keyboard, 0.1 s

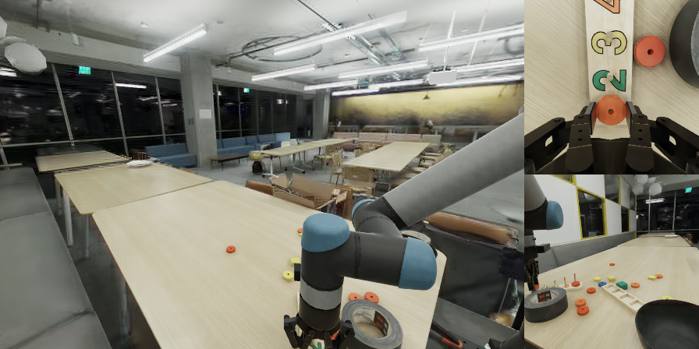R 104 470 324, 0 100 0, 99 0 -11, 34. Camera 511, 0 26 97, 100 1 0

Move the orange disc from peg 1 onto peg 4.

> d2 r12 w11 x33
